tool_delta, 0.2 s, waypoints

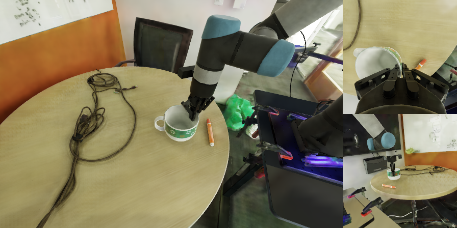R 104 370 354, -5 100 -3, 87 6 50, 6. Camera 454, 4 72 70, 100 -5 0

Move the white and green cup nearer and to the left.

R501500503500500500494
